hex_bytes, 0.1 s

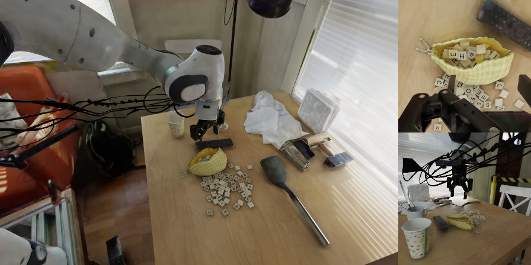R 17 547 516, -1 100 2, 77 -1 63, 78. Camera 705, -2 71 71, 100 3 0

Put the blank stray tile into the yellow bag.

8017FD80A8097FC7FF000
